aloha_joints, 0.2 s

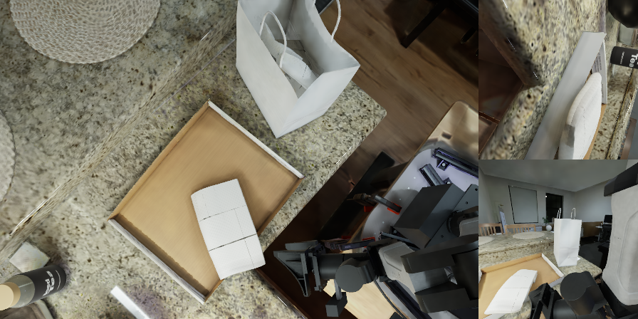R joints 58 125 29 67 12 -89, 281 305 76, 62 62 -48, 27 41 87, 74. Camera 422 309 1066, 8 -11 -99, -78 -63 0
[1.016, 2.179, 0.508, 1.161, 0.206, -1.559, 1.00]

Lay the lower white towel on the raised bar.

[1.000, 2.298, 0.561, 1.309, 0.199, -1.564, 1.00]
